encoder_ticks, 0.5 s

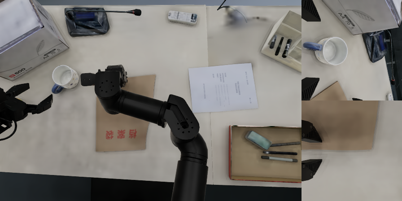R joints -77 -14 90 -84 -5 67 60, 547 -4 32, 21 2 -98, 97 7 21, 36. L joints 3 63 21 -128 81 70 9, 466 302 153, 64 -28 -72, -41 -91 0, 108. Camera 295 -196 977, 15 6 -99, 1 -100 -6
1166,1889,3075,1092,1994,2812,2726,36,2084,2762,2290,594,2974,2846,2153,108

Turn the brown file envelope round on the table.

1184,1906,3075,1108,1999,2813,2713,36,2087,2765,2290,595,2976,2842,2153,108
